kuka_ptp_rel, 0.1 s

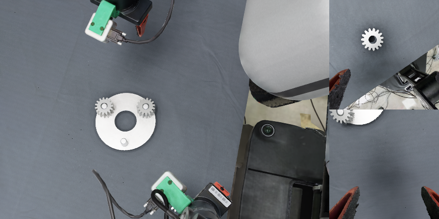R joints 35 140 -57 -8 -87 12, 378 -185 169, 1 4 -100, 95 -30 -1, 64. L joints -10 135 -19 38 88 -80, 170 139 122, 2 -30 -95, -54 -81 25, 90. Camera 219 203 831, 7 -32 -95, -98 -20 0

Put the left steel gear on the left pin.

R: GRIP(63.9)
L: PTP_REL {A1 1.05, A2 0.27, A3 -0.95, A4 1.45, A5 0.19, A6 4.36}
